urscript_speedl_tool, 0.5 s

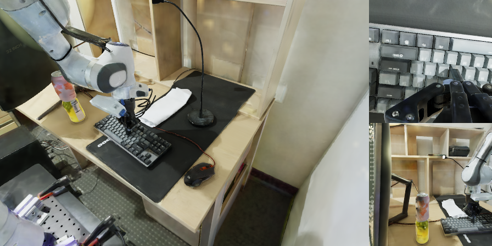R -235 573 610, -8 99 -12, -82 0 57, 0. Camera 624, -1 65 76, 100 1 0

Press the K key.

speedl(in_tool([-0.001, 0.000, 0.001, 0.00, 0.00, 0.00]), a=5)
rq_move(255)
